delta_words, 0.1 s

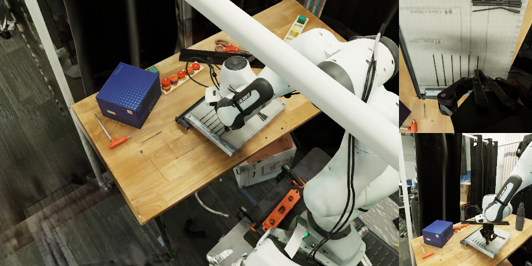R 95 1172 771, 0 100 1, 71 0 -71, 2. Camera 1234, -1 84 54, 100 1 0

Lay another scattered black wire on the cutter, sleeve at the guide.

R right 0 open 14
